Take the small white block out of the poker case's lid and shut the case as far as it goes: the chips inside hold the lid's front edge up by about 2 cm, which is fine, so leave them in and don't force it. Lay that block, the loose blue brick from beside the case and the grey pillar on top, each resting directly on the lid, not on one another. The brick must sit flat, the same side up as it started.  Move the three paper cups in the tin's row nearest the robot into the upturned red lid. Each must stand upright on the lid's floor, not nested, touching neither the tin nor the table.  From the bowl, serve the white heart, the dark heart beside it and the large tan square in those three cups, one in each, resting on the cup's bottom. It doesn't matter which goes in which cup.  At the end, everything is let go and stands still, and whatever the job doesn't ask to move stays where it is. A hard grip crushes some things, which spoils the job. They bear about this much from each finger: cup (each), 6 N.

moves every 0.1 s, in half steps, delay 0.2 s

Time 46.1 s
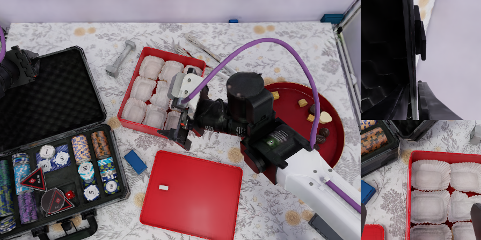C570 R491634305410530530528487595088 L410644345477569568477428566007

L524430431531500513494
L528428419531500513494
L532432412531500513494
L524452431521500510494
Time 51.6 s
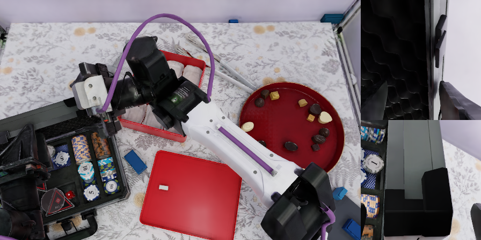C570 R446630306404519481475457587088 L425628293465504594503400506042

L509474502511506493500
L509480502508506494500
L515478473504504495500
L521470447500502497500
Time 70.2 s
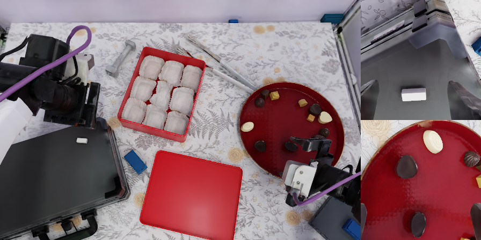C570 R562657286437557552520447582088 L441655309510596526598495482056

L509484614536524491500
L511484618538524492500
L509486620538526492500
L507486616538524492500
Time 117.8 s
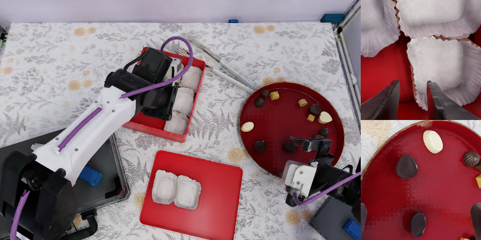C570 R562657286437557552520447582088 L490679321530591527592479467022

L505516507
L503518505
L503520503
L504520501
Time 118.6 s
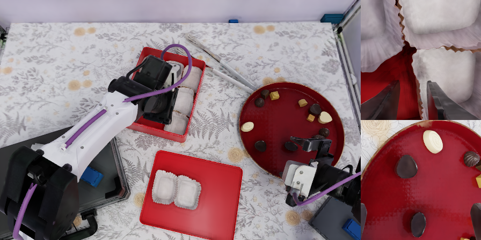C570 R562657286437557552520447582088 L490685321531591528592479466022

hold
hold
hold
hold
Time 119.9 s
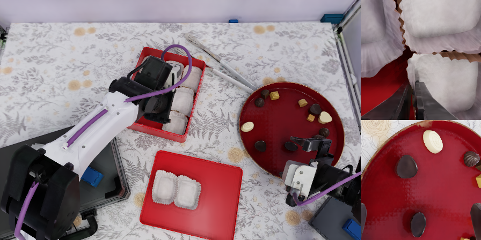C570 R562657286437557552520447582088 L491686321531591528592479466003

L500496500
L500496500
L500496500
L496474502
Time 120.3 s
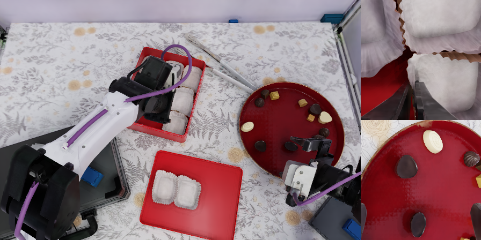C570 R562657286437557552520447582088 L491686321531591528592479467003

L492452504
L487418515
L487386528
L487362528
L481366513
L491418464492500506500
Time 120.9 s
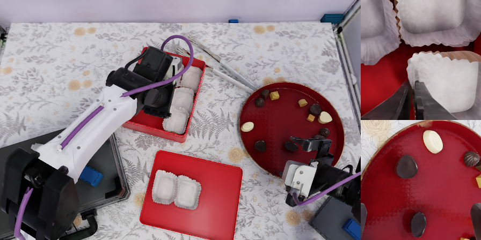C570 R562657286437557552520447582088 L492675324532590530592479467003

L506460427488502508500
L515492411487502510500
L530484402493502505500
L542462410
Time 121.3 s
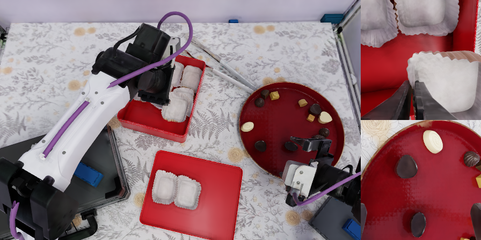C570 R562657286437557552520447582088 L491664323531590529592479468003

L544454417508496496500
L534454453512496492500
L536464457512494492500
L534474453511494493500
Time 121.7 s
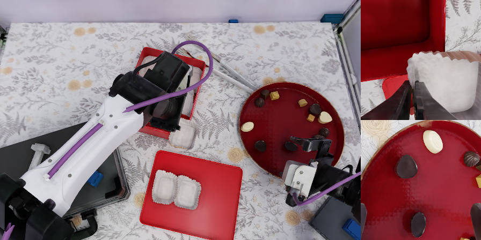C570 R562657286437557552520447582088 L497665307528593523592480467003

L540478437508492496500
L535470451509496495500
L542466449511496493500
L538468448511494493500
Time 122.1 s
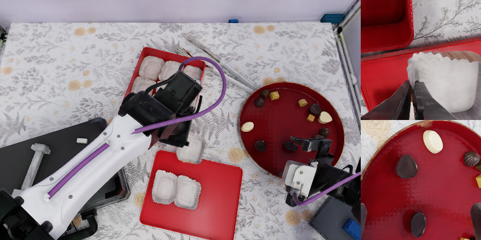C570 R562657286437557552520447582088 L502666297527593524593481468003

L536474439509492495500
L529472453509494495500
L535474449511496493500
L537478450511494493500
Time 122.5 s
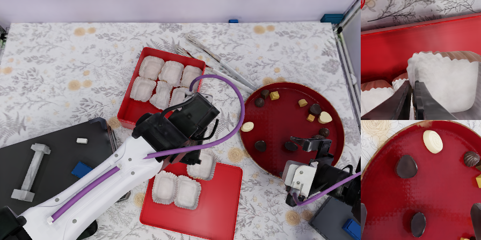C570 R562657286437557552520447582088 L508666288527593524593481469003

L539484438509492495500
L531480453508494494500
L530498458508494494500
L525516467509492492500
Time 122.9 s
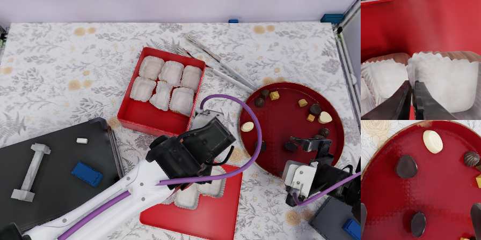C570 R562657286437557552520447582088 L514668278527593525593481468003

L523528470509492495500
L522518477511494493500
L523512491511496491500
L516516506509496492500
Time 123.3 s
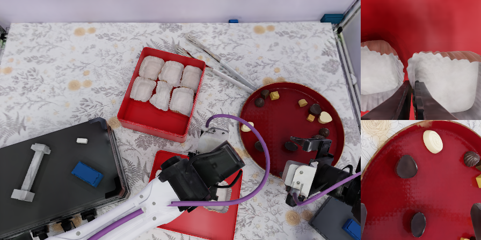C570 R562657286437557552520447582088 L516674270526593525594482470003

L509522511508496494500
L507522511508496494500
L505524509507498495500
L504522508507498498500
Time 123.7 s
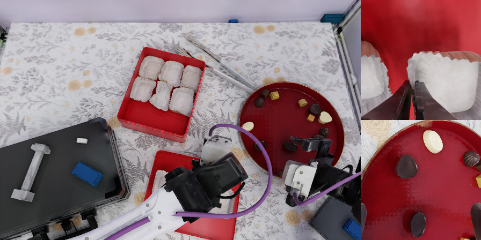C570 R562657286437557552520447582088 L519677268528592527593480470003

L505518509506498499500
L505518509
L501524508
L498528506
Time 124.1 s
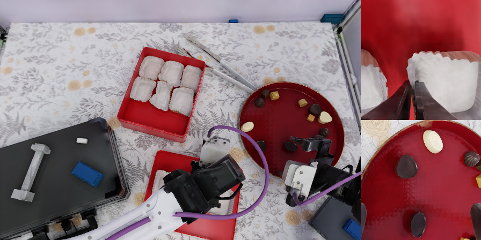C570 R562657286437557552520447582088 L519680268530591528593479470003

L496522505
L498516506
L498510506
L499506507
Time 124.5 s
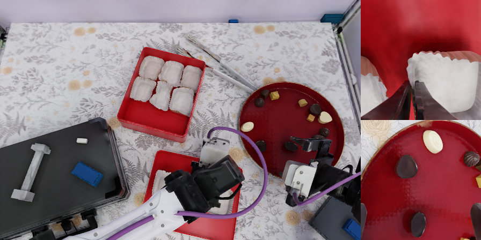C570 R562657286437557552520447582088 L519683268529591528593479471003

L498508506
L496508505
L496508505
L497506503
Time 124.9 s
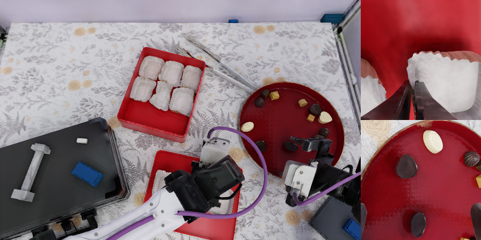C570 R562657286437557552520447582088 L519683269530591529593479471003

hold
hold
hold
hold
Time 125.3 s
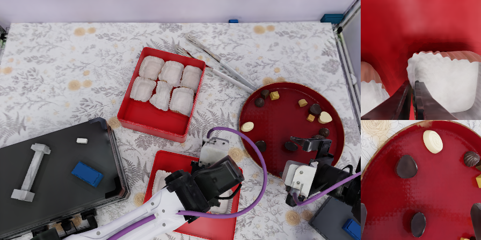C570 R562657286437557552520447582088 L519684269528591530594480471003

R515496513491510498460 L500498497500500500515
R531494526484520497460 L500498497500502500515
R549502541474532497468 L500498497500500500511
R563510550468540494500 L500498497
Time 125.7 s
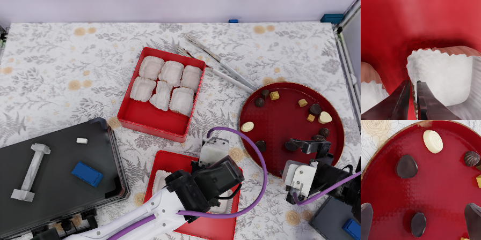C570 R563657286437558552521448583064 L519684269528591530594480471011

R570522548463546495500 L498476499
R574528546461550494500 L494454501
R576528546460552492500 L493434502
R576526546461552491500 L495412503
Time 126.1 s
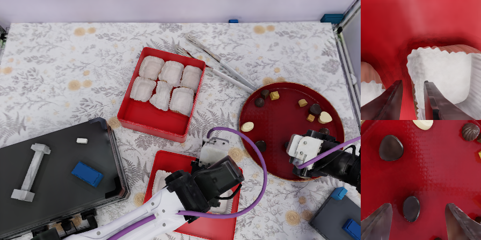C570 R569658293446566552533460585046 L519684269528591530594481471017

R572522542465548492500 L475396511504500495500
R565520534468544491500 L453390513507500495500
R559518526470540493500 L430394512508500496500
R555518525471538494500 L411410516509498502500
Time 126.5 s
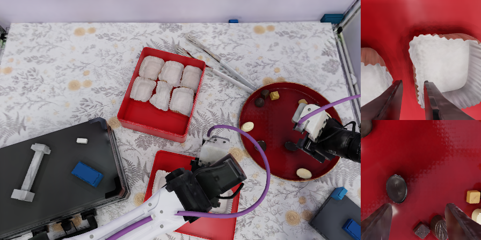C570 R578662301459577549549473583046 L517678268527592529594482471017

R555518525474538494500 L398434513508498506500
R554518522474536494500 L392448511507500511500
R544512513478530495500 L413462508505502509500
R544510516478530495500 L414458509506502508500
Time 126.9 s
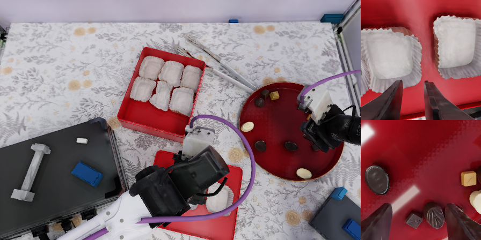C570 R584665307467583545560482578046 L507666271528590533594481473017

R544512516477530494500 L414456509506502508500
R550514521475532492500 L401452509506502508500
R544514513480528493500 L417456509506502508500
R544514510478528495500 L415454508508502506500
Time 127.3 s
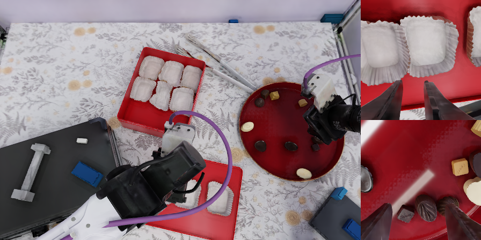C570 R589667311474588540569488572046 L496661272525590536595484473017

R544514510477530494500 L412458505506502508500
R549512520474532494500 L400458505505502509500
R542514512478526495500 L415462505504502508500
R542514506477528494500 L418460502505504507500
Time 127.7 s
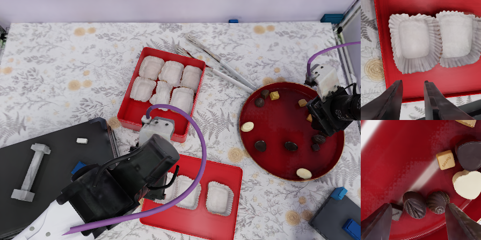C570 R593669315479591535576493565046 L485656274523589539596487474017

R544514503475528495500 L418464499504504508500
R548512514474532494500 L403460500504504508500
R542514509477526494500 L422464497502504507500
R535526498477524494500 L423464495503506505500
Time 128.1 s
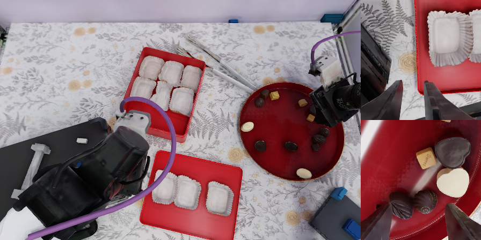C570 R598671319484594529582497557046 L474650276520588543597490476017

R530536492478522495500 L424464491502508507500
R533544499480524493500 L412460496502506507500
R531536500484520494500 L427464494502506504500
R527522496488516495500 L430460493503508503500
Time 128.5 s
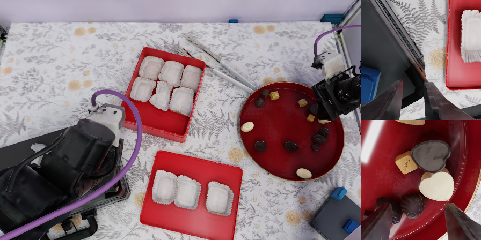C570 R602675322487597522587500549046 L462645278516587546597494478017

R521506491491510495500 L431456495503508503500
R516496493495508496500 L426450498504508501500
R515496494497506495500 L438448500507508501500
R514498493495506496500 L450454497508510499500
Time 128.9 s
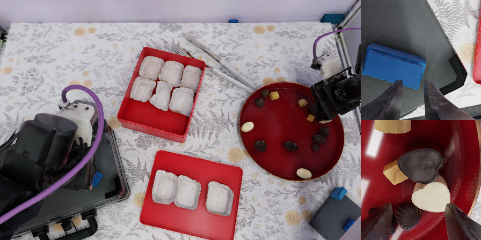C570 R603679322489598518590502544046 L450642279512588547598497480017

R514498493495506496500 L461462496507512498500
R512498495495504496500 L464468496504510498500
R511500496 L470470498504508498500
R505504497 L478470498505508497500
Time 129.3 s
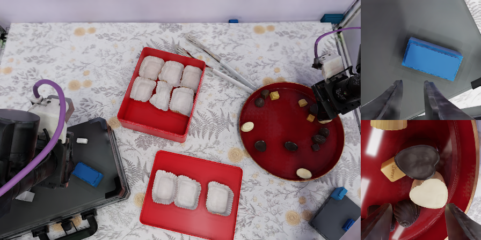C570 R604678322490598517590502543046 L441639279510587549598500480017

R501504496 L483470499507508498500
L483470499508508496500
L483468499508508496500
L484468500507506495500
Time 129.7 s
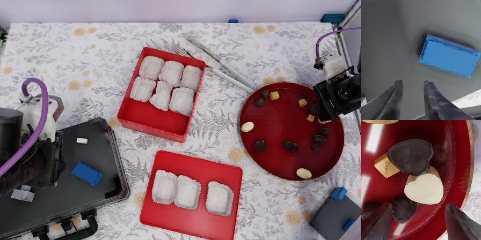C570 R605678321491598516591501542046 L437638280509587548598501480017

L488470498507506495500
L496472499507508495500
L500474497507508495500
L503474497507506495500
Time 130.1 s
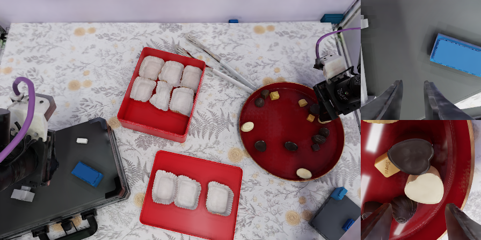C570 R606678321491598516591501542046 L434638280509587549598502480017

L503474497507506495500
L503474497505506494500
L503476497505506494500
L503478497505504497500
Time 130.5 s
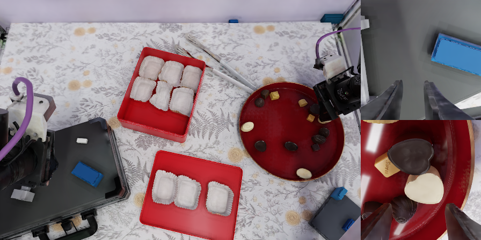C570 R606678321491598516591501542046 L434637280509586549598502479017

L503484497
L503494497
hold
L502504501
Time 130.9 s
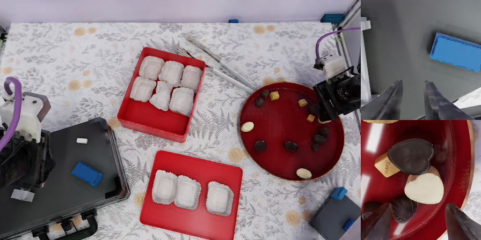C570 R606678321491598516591501542046 L434634280511585552597501477017

hold
hold
hold
hold
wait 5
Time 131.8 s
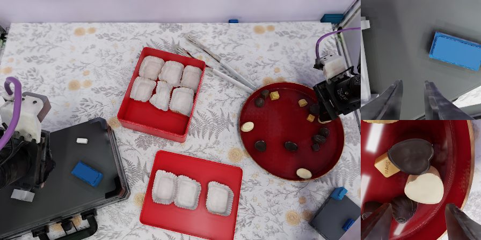C570 R606678321491598516591501542046 L434634280512585551597500477017

hold
R502510501502510501500
R504518501502518501500
R506526499500518500500
R505530497500514500500
R505530497500508500500
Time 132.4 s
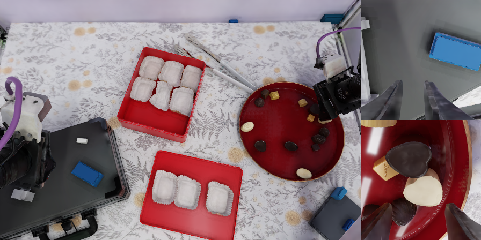C570 R605679322492598517592501539046 L434634280512585551597500477017

R505532497498506499500
R507530498
R507532498
R507532495
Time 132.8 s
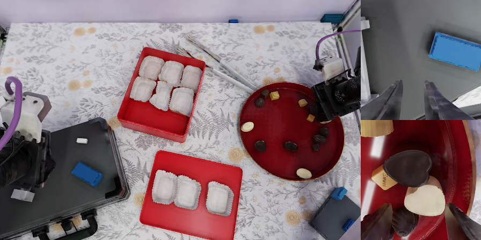C570 R605682322492598518593501537046 L434634280512585551597500477017

R505530491496504499500
R505526491494504501500
R505522491496504499500
R505520491496504499500
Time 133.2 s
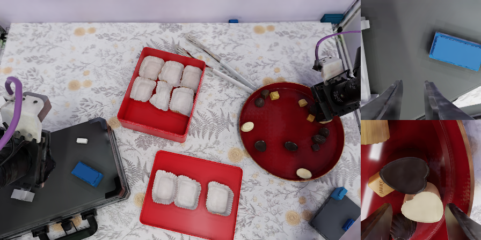C570 R605683322492598519593500537046 L434634280512585551597500477017

R505520491496504499500
R505518491494504501500
R505514494
R505506497
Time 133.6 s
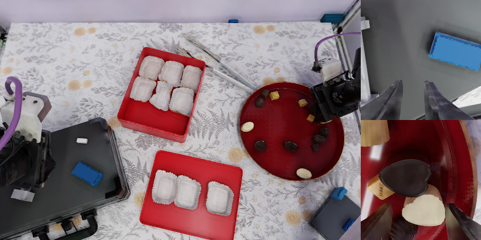C570 R605684322492598518593501536046 L434634280512585551597500477017

hold
R502494501
R499494502
R499494502
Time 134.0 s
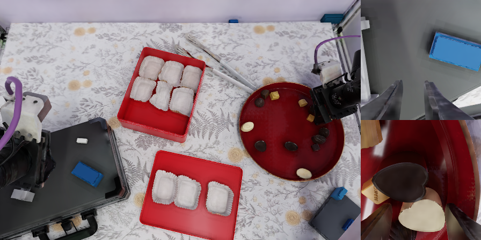C570 R606686321492598516594502535046 L434634280512585551597500477017

R499494502
R499494502
R499494502
R499496502
R499496502
R499496502
R499496502
R499496502
R500496503
R500496503
R500496503
R500496503
hold
R500496503501500498479
R500498500501500498479
R500498500501500498485
R500498500502500501492
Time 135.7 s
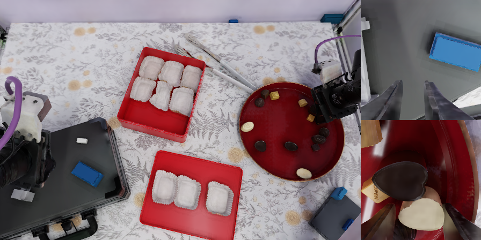C570 R606686321492598516594501535037 L434634280512585551597500477017

R500498500502500501492
R500498500502500501492
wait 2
R499478502
R499456502
R476446485500494500490
R453438469503486500490
R442446460503484500490
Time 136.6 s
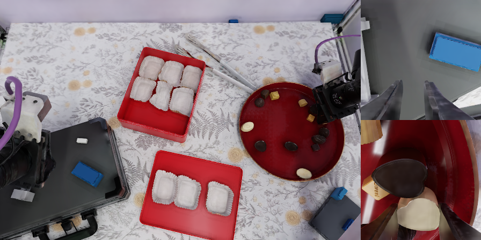C570 R606685321493598516594502535034 L434634280512585551597500477017

R426462448500480500490
R419480448499476502490
R417494443496474502490
R417496443497474500490
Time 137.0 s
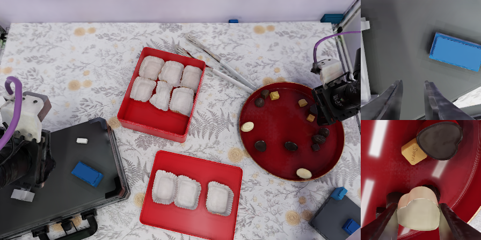C570 R599676315492598518592500539034 L434634280512585551597500477017

R419490450502472501490
R421490455504474501490
R421490455504474501490
R419492453503474500490
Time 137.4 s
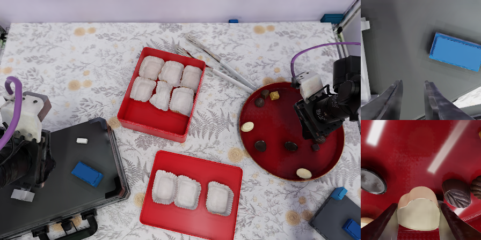C570 R587675306490599514587502549034 L434634280512585551597500477017

R420494452502474501490
R420494449502474501490
R421494447502476501490
R421496447499478502490
